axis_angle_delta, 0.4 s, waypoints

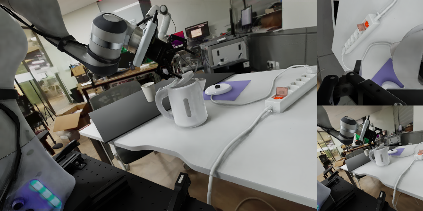R 507 -152 211, 35 -66 -66, -30 59 -75, 89. Camera 1 -415 307, 70 63 -34, 56 -78 -29

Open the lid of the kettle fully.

position: -1.3 1.3 0.0; rotation: 0.88 0.48 0.00 23.7; gripper: 8.8
